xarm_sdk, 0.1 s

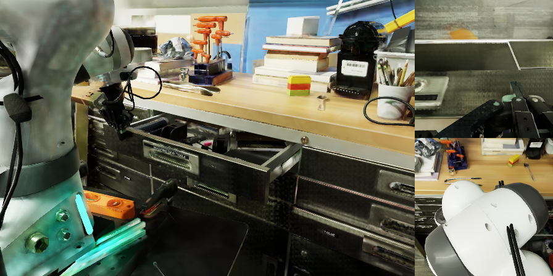R 426 188 255, 20 -4 -98, 23 97 0, 0. Camera -294 -398 584, 86 37 -35, 40 -92 0
arm.set_servo_cartesian([425.7, 188.2, 254.7, 179.8, 11.7, 166.4])
arm.set_gripper_position(0)

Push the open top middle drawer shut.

arm.set_servo_cartesian([465.7, 182.3, 244.5, 180.3, 14.5, 166.6])
